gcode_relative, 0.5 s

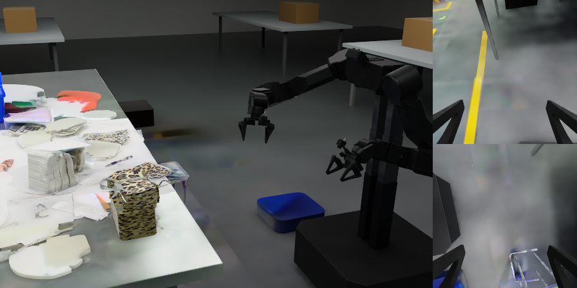R 626 -70 108, 21 31 -93, 97 -14 17, 99. L 427 266 52, 82 7 -56, 0 -99 -12, 99. Base. Camera 1407 1739 803, -30 -89 -34, -95 32 0

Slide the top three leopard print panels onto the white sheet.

T1 G91 G1 X5.5 Y-28.7 Z-12.3 A-9.3 B8.3 C5.7 S99.2
T2 G91 G1 X0.0 Y0.0 Z0.0 A0.1 B0.1 C-0.1 S99.3
